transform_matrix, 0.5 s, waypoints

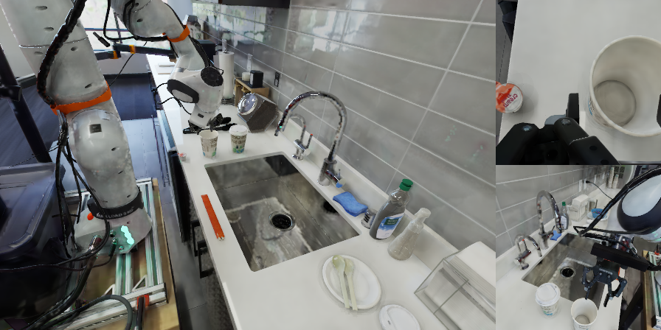R 321 341 147, 2 58 -82, 99 7 8, 58. Camera 126 -602 628, 33 76 -56, 93 -36 6
matrix: -0.104 0.994 0.021 0.321 0.813 0.073 0.578 0.341 0.574 0.077 -0.816 0.147; gripper: 0.058

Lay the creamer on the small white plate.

matrix: -0.376 0.927 0.012 0.264 0.895 0.359 0.264 0.372 0.240 0.110 -0.964 0.158
